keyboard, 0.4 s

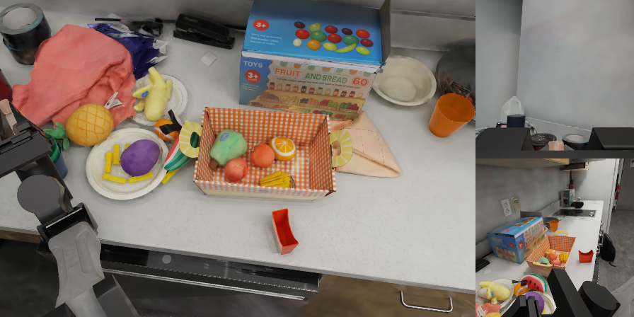R -406 567 429, -49 -47 73, 84 -2 54, 16. Camera 769, 0 86 51, 100 0 0

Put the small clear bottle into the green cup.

> f6 x16
